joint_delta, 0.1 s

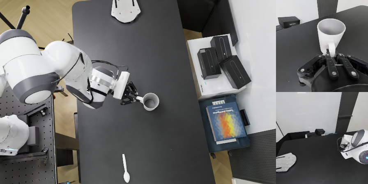R joints 19 50 0 -116 -127 136 -9, 601 104 89, 74 -34 -58, -46 -89 -7, 18. Camera 550 -195 1247, 5 28 -96, 99 -17 0

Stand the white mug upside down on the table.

R482409507440557492566482
